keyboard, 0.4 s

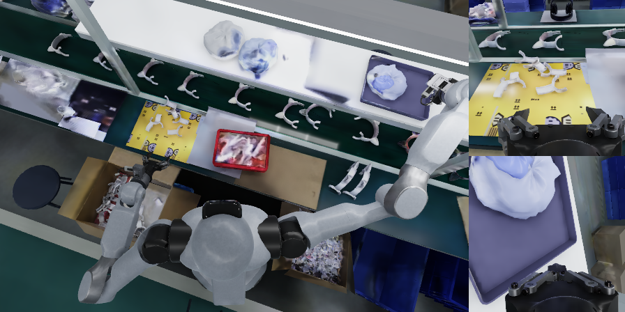R 798 809 552, 42 71 57, 42 -71 57, 0. L -363 1173 409, 18 57 80, 97 0 -23, 90. Camera 1312, 1 95 32, 100 -1 0

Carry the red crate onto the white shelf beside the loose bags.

R> a12 r3 s7 i1 q2 l1 L> d3 i1 e1 j1
